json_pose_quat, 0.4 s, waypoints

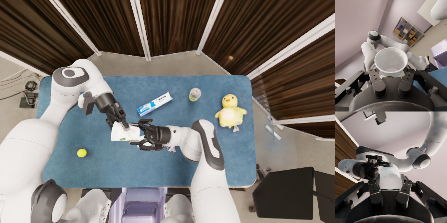R 421 -9 403, 0 88 48, -91 -20 36, 58. L 429 20 422, -79 -61 6, -40 44 -80, 64. Camera 435 -140 1048, 13 0 -99, 7 -100 1
{"right": {"position": [0.421, -0.009, 0.403], "rotation": [0.469, -0.276, 0.427, 0.722], "gripper": 0.058}, "left": {"position": [0.429, 0.020, 0.422], "rotation": [0.509, -0.094, -0.678, 0.522], "gripper": 0.064}}

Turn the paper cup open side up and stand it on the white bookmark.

{"right": {"position": [0.421, -0.012, 0.402], "rotation": [0.470, -0.274, 0.427, 0.722]}, "left": {"position": [0.426, 0.032, 0.431], "rotation": [0.517, -0.095, -0.674, 0.519]}}
